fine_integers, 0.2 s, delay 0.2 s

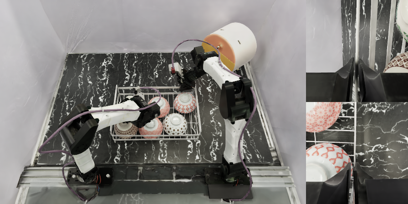R 414 -117 97, -2 65 -76, 100 2 -1, 6. L 257 206 142, 65 63 -43, 0 -56 -83, 6. Camera -194 8 960, 52 2 -85, 0 -100 -2
41386,-11701,9665,-17909,-18144,-6566,565,25695,20585,14161,-20585,4043,-7575,606

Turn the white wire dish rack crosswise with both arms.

41418,-12065,10188,-18140,-18224,-6441,3434,25251,20207,14738,-20499,4147,-7589,2652
